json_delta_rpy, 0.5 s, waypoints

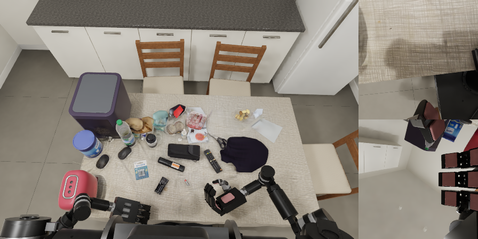R 299 -191 206, 39 83 -41, -47 56 68, 44, tips -25 92 159, -30 137 164, -37 157 139, -34 178 114. L 112 291 70, -80 -10 -59, -55 50 67, 110, tips -31 -93 163, 39 -210 206, 36 -233 179, 34 -253 149. Camera 79 -17 1371, 47 1 -88, 3 -100 0

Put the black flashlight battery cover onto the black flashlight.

{"right": {"position": {"x": 0.1, "y": 0.0, "z": -0.2}, "grip": 0.37, "thumb": {"thumb_x": 0.0, "thumb_y": 0.0, "thumb_z": -0.1}, "index": {"index_x": 0.1, "index_y": 0.2, "index_z": 0.2}, "middle": {"middle_x": 0.0, "middle_y": -0.1, "middle_z": -0.1}, "ring": {"ring_x": 0.0, "ring_y": 0.1, "ring_z": 0.1}}, "left": {"position": {"x": -18.4, "y": 4.9, "z": 0.9}, "rotation": {"roll": 0.5, "pitch": 0.0, "yaw": 1.8}, "grip": 0.90, "thumb": {"thumb_x": 0.6, "thumb_y": -0.2, "thumb_z": 0.1}, "index": {"index_x": -0.2, "index_y": -0.2, "index_z": 0.2}, "middle": {"middle_x": 0.2, "middle_y": 0.3, "middle_z": -0.3}, "ring": {"ring_x": 0.0, "ring_y": -0.2, "ring_z": 0.1}}}
